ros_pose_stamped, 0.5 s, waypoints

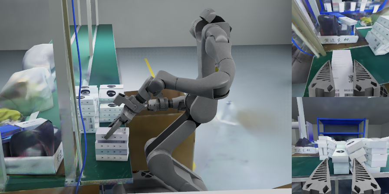R 418 -180 95, 100 -4 -4, -4 -100 -1, 100. L 565 289 142, 66 -9 -75, -14 -99 0, 92. Camera 540 1843 896, -10 -93 -34, -99 11 0
right_pose: {position: {x: 0.4184, y: -0.1802, z: 0.0950}, orientation: {x: 0.720, y: -0.017, z: 0.694, w: 0.012}}
right_gripper: {position: 0.0999}
left_pose: {position: {x: 0.5652, y: 0.2892, z: 0.1424}, orientation: {x: 0.933, y: -0.063, z: 0.354, w: 0.026}}
left_gripper: {position: 0.0921}

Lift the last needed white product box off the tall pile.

right_pose: {position: {x: 0.4338, y: -0.1785, z: 0.0873}, orientation: {x: 0.719, y: -0.012, z: 0.694, w: 0.016}}
right_gripper: {position: 0.0892}
left_pose: {position: {x: 0.5676, y: 0.2897, z: 0.1359}, orientation: {x: 0.932, y: -0.062, z: 0.356, w: 0.026}}
left_gripper: {position: 0.0519}
